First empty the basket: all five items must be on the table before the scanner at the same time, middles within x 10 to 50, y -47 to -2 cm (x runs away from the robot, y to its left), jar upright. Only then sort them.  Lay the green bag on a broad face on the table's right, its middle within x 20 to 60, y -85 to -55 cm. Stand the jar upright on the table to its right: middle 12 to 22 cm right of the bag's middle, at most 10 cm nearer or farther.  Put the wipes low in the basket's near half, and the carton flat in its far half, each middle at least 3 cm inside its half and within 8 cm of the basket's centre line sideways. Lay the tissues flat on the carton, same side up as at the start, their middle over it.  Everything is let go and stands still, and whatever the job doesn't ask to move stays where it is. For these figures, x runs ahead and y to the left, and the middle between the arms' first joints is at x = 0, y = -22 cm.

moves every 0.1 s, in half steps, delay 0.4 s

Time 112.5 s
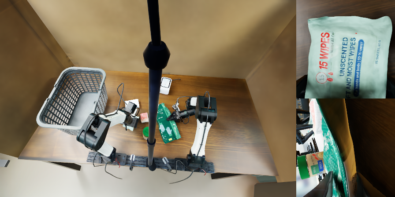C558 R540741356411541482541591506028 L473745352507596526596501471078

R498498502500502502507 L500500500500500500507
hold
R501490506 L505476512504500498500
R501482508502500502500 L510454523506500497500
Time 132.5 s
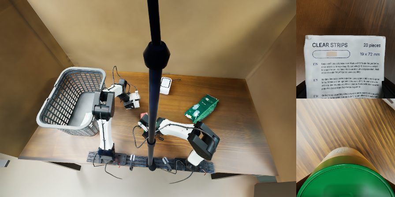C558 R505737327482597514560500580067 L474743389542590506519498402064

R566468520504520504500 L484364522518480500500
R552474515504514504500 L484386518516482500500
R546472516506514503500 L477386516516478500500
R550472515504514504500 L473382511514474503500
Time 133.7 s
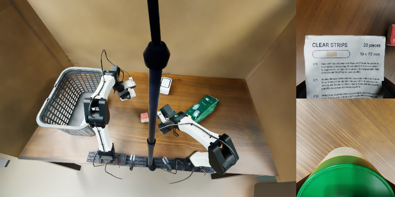C558 R531725336486597522582499557067 L468708389540590516541498409064

R533474513506508503500 L466388499516470504500
R534472515507508505500 L464388497518468504500
R538470518507510505500 L459390492515466505500
R546466522509514505500 L451382491515460505500
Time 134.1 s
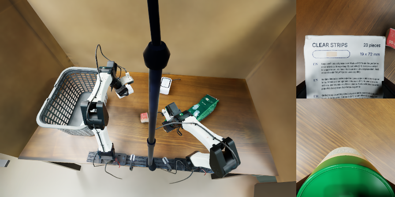C558 R538723338487596523586499551067 L464697389536591520552498415064

R528468517509508505500 L461402496516470504500
R530464521511508505500 L455412494514468503500
R538462524511510505500 L447414487510464503500
R543458528512512503500 L441412492512464503500
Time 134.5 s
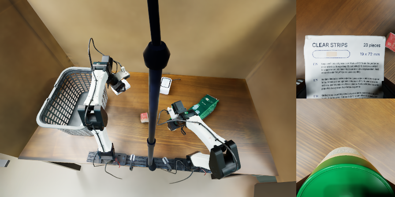C558 R545723340489597523590500544067 L460685389532591527564500423064

R551454533514514503500 L431432496510464503500
R562450538514518503500 L421454497506464501500
R572446543514522503500 L414468500504462502500
R576448543514522503500 L409476499504464502500
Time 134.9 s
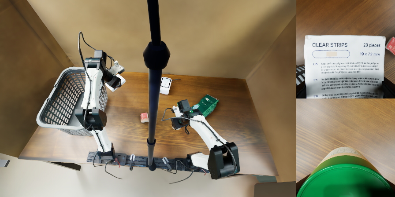C558 R552722341491597523593500536067 L453673388527590535575503434064

R576456541512522503500 L411480496504466502500
R576462537510520501500 L411484494502468502500
R576466537508520501500 L413494496502468500500
R580464539510520501500 L415502498502470500500
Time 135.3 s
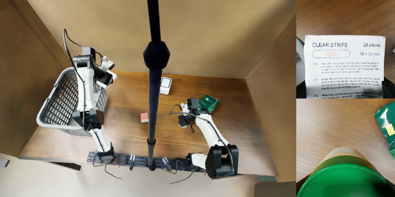C558 R564720344495596526597499522067 L441667388521588542586504448064

R582466538510522499500 L415508498502470500500
R582468538510522499500 L425530497500472498500
R582468540510522499500 L434550498496472496500
R584468542510522499500 L443556491496474496500
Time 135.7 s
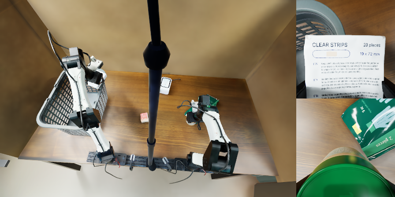C558 R578718348499596527600499507067 L426667388515588545593503464064

R587472544512524499500 L453550488498474500500
R589474544512524497500 L460550486500476502500
R588476542512526497500 L466540481502476504500
R588480542512526497500 L468536479503476506500
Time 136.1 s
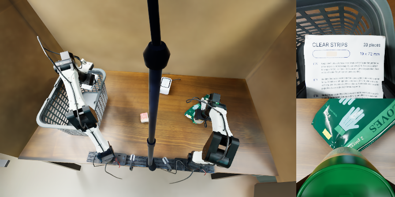C558 R592718351503597526600500492067 L413675390510589545597501477064

R591482544512528497500 L468538481503476506500
R592484541510530497500 L470542483503476506500
R594486541510532497500 L470546483501478506500
R596486541510532495500 L472546483501478506500
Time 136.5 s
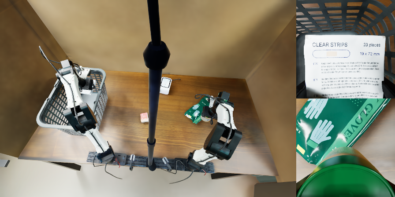C558 R605719355506596526598500478067 L406690391507590543599498487064

R598488539510532495500 L470544485501478506500
R598490539507532493500 L472548485501480506500
R600492537507532493500 L475554486501480506500
R600494537507534493500 L477562486499482506500
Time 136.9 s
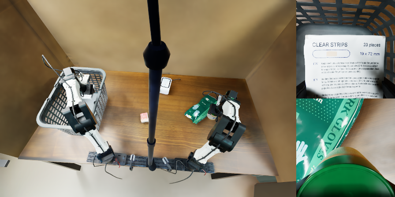C558 R618721360509596525594501465067 L402704391504590543600497497064

R600500533507534493500 L481568488496484504500
R595504531505532493500 L483574488496488502500
R587504526505530493500 L487576487494490503500
R570496521505524493500 L491560487494492503500
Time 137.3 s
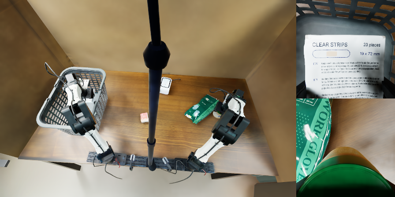C558 R632725365512596524587501451067 L398715390500590544600498504064

R550498515505518493500 L493544489494492503500
R537500513505512493500 L491532493496492504500
R531504511505510493500 L491530493498494504500
R527506507504508496500 L493526491496494504500
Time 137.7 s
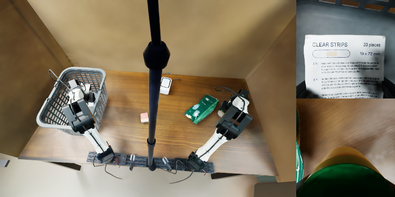C558 R644730368515597521580501440067 L397728390498590544600499507064

R524506504502508496500 L493522491496494502500
R520506502502508496500 L491518493498494504500
R520504502502508496500 L491516495498494504500
R520504500502508498500 L493518491496494502500
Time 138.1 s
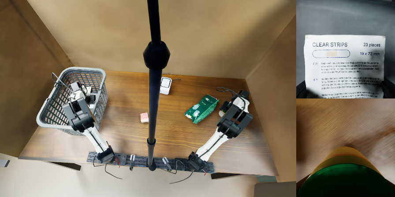C558 R647734369516596521577501437067 L397734390498590543600499508064

R518508498500508498500 L491518493496494504500
R518506498502508498500 L491514493498494504500
R516504498502506498528 L491506493498494504523
R514504497500506498528 L493502493498494504523
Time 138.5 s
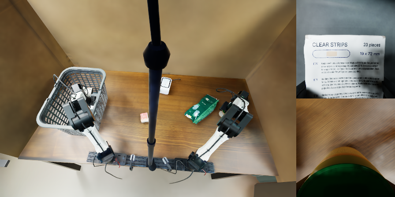C558 R648736370517596521577501436067 L397737390498590543600499508064

R510504495498506500513 L491500493498494504512
R510504495 L491500493498494504500
R510504495 L491500493498496504500
R510500497 L493498495
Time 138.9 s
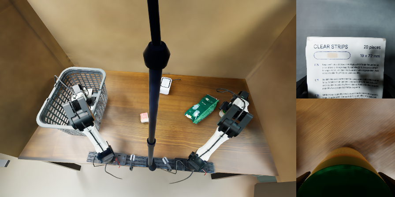C558 R649737370518596522576501435088 L397739390498590543600499508080

R508494499 L494496497
R506494501 L496494498
R504492504 L498496498
R504494504 L498494500
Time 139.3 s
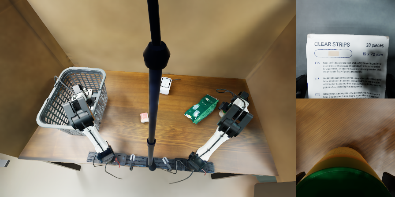C558 R649738369517596521575501434094 L397739389497591542600499509086

R504494504 L500494500
L500494500
L500494500
L500496500
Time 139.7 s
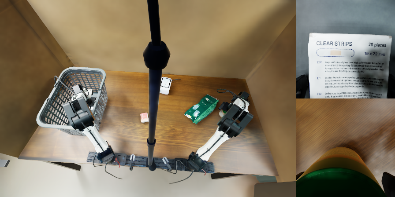C558 R650738369518596520574500433094 L396739389496591542600500510086

L500496500
L500496500
L500496500
L500494500
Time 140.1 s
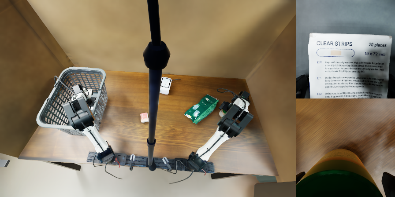C558 R650737370518596521574500433094 L396739389496591542599500510086

L500494502
L498496502
L500496502
L500496502
R507478507504500498500 L495470513504500502500
R513456515507500493500 L490446523506500503500
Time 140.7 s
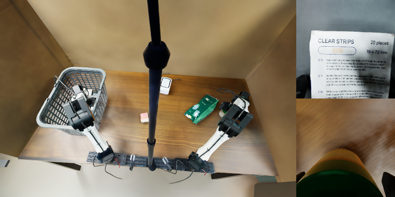C558 R650737370518596521574500433094 L396739388495591542599500511086

R513444515507500493500 L488428523508500503500
R507440509506498495500 L485414530511500505500
R502434504 L488408523511500505500
R503424506506500495500 L490406521509500505500
R503410506507500493500 L494398517508500503500
R505398508509500493500 L494390517508500503500
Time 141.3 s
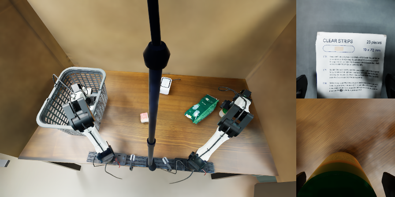C558 R652733371519596521574500433094 L396734388495591541599500511086

R498390500509498491500 L500380516508500503500
R496380496509498491500 L503372514508500503500
R485374485511500491500 L511364509510500503500
R478372480513500489500 L521360506510500503500
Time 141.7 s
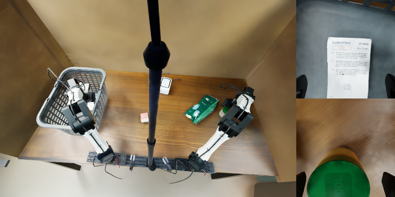C558 R651727370517597519574500433094 L396722388495591541599500511086

R473384474509500491507 L524372504510500503500
R476398476507500493507 L529386505510502503500
R478414478506500495500 L534400503508502503500
R482434484506500495500 L529428507506502501500
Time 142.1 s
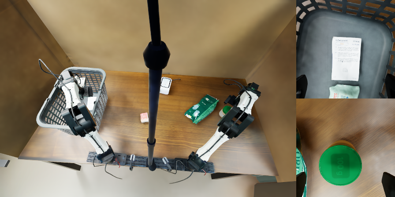C558 R649715368516597518574500433094 L397703386496591541599499512086

R491446491507500493500 L535430505506502501500
R494452497509500491500 L544430498
R494454497507500493500 L552420495
R494456497507500493500 L540432500506502503500
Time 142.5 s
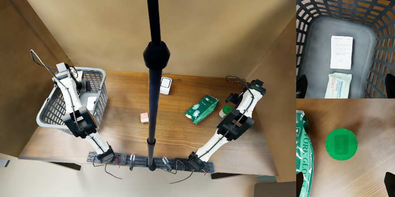C558 R645704364515597518574500433101 L400686384495590543599499513086

R496458496507500493500 L550444497506500503500
R496462498507500493500 L566460492
R496462498507500493500 L581464486500500500500
R496462498507500493500 L585472482
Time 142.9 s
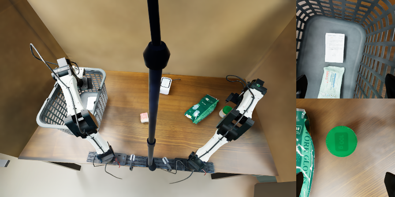C558 R645702363515597518574500433101 L407677382496591542599498513086

R496466498507500493500 L585484482
R498476498506500495500 L585496482
R500492500 L585510482496496502500
R500506500 L583518484494494503500
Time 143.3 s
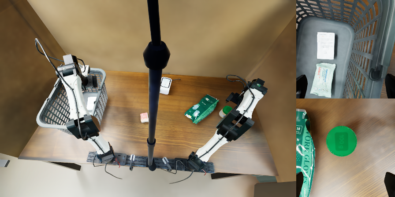C558 R645701363516597518574500433101 L418670379496590544599499511086

R500508502 L581518486496494502500
R500508502 L577522489498494502500
R500508500 L575528489498492502500
R500508500 L575532487498492502500
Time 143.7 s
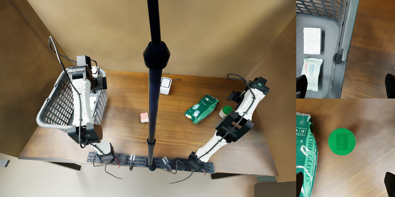C558 R644696363519596521574500433101 L432668375497590544599499510086

R500508500 L573538487498492502500
R500508500 L573542487500492504500
R500508500 L571544487500492504500
R498508500 L569548487500492502500
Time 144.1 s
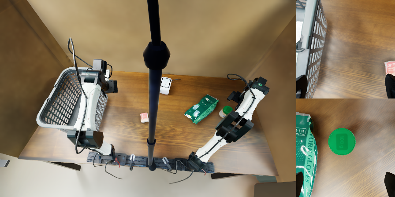C558 R644696363519596521574500433101 L446672371496590543600500510086

R498508500 L567550488500492502500
R498508500 L567550486498494502500
R500508498 L567552486498494504500
R500508498 L567554488500494504500
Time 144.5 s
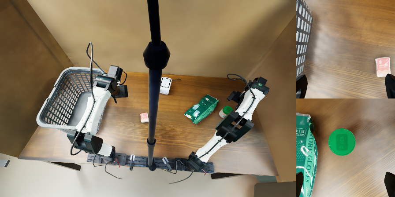C558 R644696363519596522574500433101 L459678368496590543600500510086

R498508500 L567556488500494504500
R498508500 L565560488498494504500
R498506500 L563566488498494504500
R500506500 L565572490497494506500
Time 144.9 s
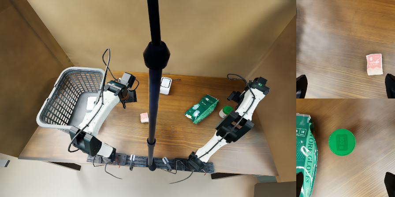C558 R644696363519596522574500433101 L471686365496590542600500510086

R500504500 L563578488495494507500
L563580488497494506500
L559582486497496508500
L551588487497496508500
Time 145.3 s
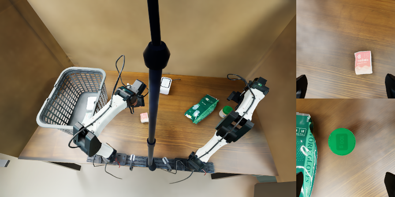C558 R644697363519596521574500433101 L482693362497590544599498510086

L539586490497496508500
L529580491497496508500
L525570492497498508500
L518554494497500510500
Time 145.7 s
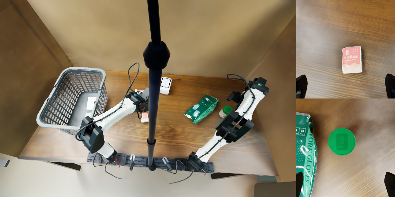C558 R644697363519596521574500433101 L493704360497590544599498511086

L510550495497500510500
L508546497499500508500
L506548495499502508500
L506546495497502510500
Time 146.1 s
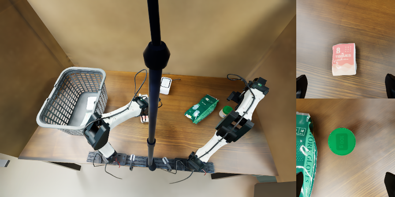C558 R644697363519596521574500433101 L497713359497590543599497513086

L504544496497502510500
L506542495497502510500
L503542494497504510500
L504540496497504510500
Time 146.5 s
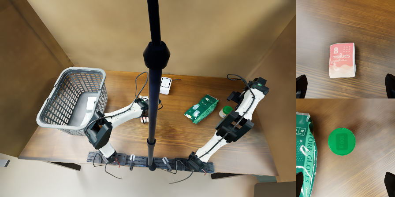C558 R644697363519596521574500433101 L498717359497590543599497514086

L503536494497504510500
L504530496497504510500
L504526496497504510500
L504526496499504510500
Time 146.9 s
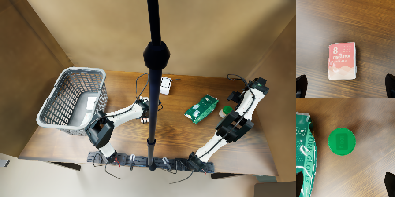C558 R644697363519596521574500433101 L498720359496590543599497514086

L506524495499504508500
L504524496497504508500
L502520496497502508500
L500512498
hold
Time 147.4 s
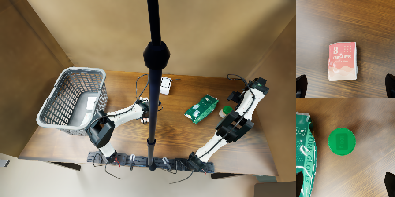C558 R644697363519596521574500433101 L498722359496590543599498514086

hold
hold
hold
L498520504
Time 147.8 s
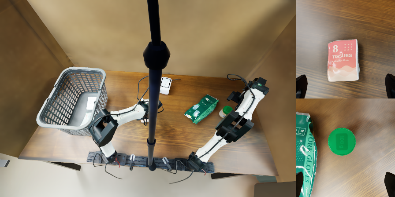C558 R644697363519596521574500433101 L499725359493590542599501513086

L497540508500498500500
L489564511498496500500
L483570510496494502500
L483558510496494502500
L485546507
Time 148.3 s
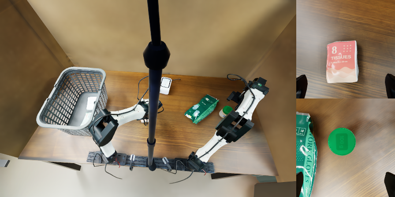C558 R644697363519596521574500433101 L499726359494590543599501513086

L488538505
L488534503
L486530503
L488524505
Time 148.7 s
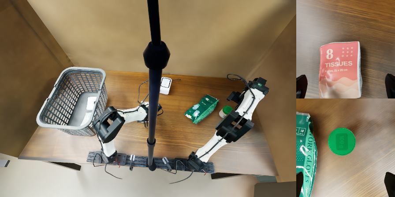C558 R644697363519596521574500433101 L499736360493590543599501514086

L488522505
L488522505
L488522503
L488518503
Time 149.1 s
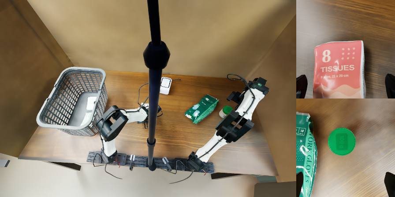C558 R644697363519596521574500433101 L499741360493590543599501514086

L488512505498498500495
L490510505500498500495
L490508505500498500494
L490506503498498500494
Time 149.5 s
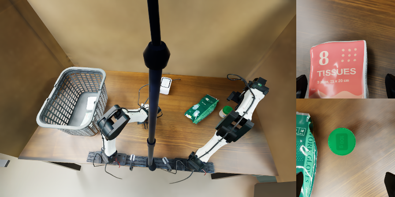C558 R644697363519596521574500433101 L499744360493590543599501514086

L490504505498498500494
L490504505498498500494
L492504503498498500494
L496502500498500500494
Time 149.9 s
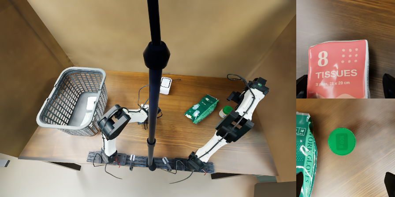C558 R644697363519596521574500433101 L499745360493590543599501514079

L498502500500502500494
L500502500500502500494
L500500500500500500494
L502498500500500500494
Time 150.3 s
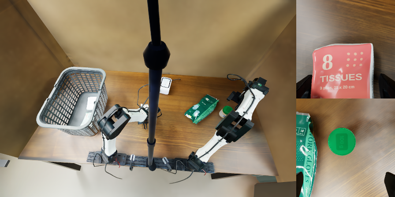C558 R644697363519596521574500433101 L498745361492590542599501516070

L502498500500500500494
L502498500500500500494
L502500500500500500494
L502498500500500500494
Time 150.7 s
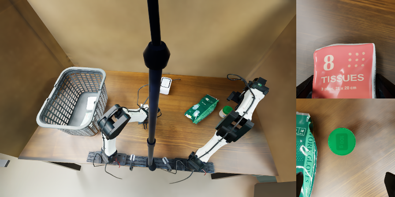C558 R644697363519596521574500433101 L497746361492590542599502515062

L502500500500500500494
L502498500500500500494
L502498500500500500494
L502498500500500500495
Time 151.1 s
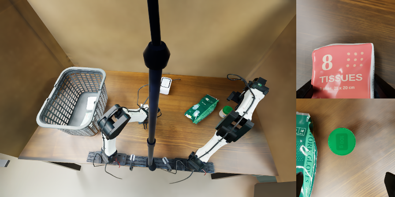C558 R644697363519596521574500433101 L497746361492590542599502515053

L511476509502500496495
L520454518505500493507
L524434522507500491500
L524418524509500489500
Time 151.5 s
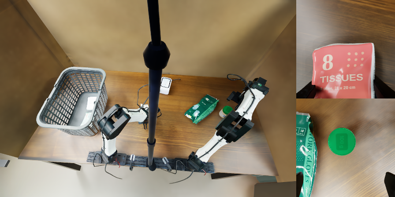C558 R644697363519596521574500433101 L497746361492590542599502515050

L516402521509500489500
L512392521511500487500
L500384524513500487500
L488382525511500489500
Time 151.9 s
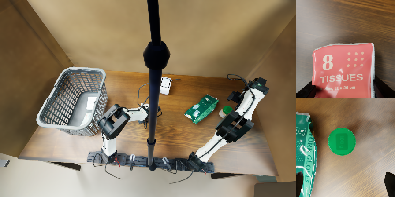C558 R644697363519596521574500433101 L497743361490591540599504515050

L471376529511502491500
L463374532511504491500
L449370533511504491500
L441368534511506491500
